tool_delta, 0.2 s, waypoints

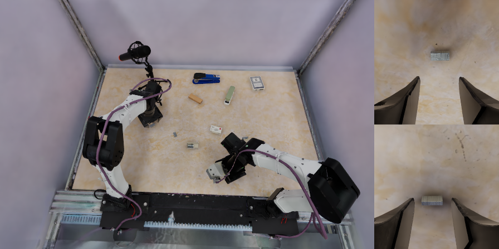R 178 888 227, -30 94 -15, -46 0 89, 47. L -183 859 460, -19 94 26, 83 1 56, 48. Camera 913, -1 89 46, 100 1 0

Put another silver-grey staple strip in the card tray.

R500500500500500502501 L514501510500501497501
